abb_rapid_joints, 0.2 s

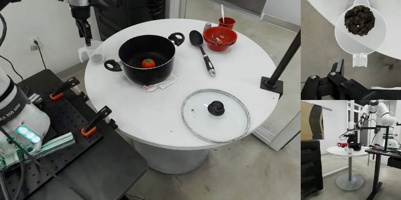R joints -20 36 48 -134 -38 147 -107, 381 277 126, -15 5 -99, -26 -97 -1, 88. Camera 59 -467 582, 45 47 -76, 69 -72 -4
MoveAbsJ [-20.4,35.7,48.1,-134.4,-38.1,147.0,-107.0], vmax, fine, tool0;
g_MoveTo 87.8;

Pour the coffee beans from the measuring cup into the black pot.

MoveAbsJ [-18.6,36.6,46.2,-133.2,-39.9,147.5,-106.1], vmax, fine, tool0;
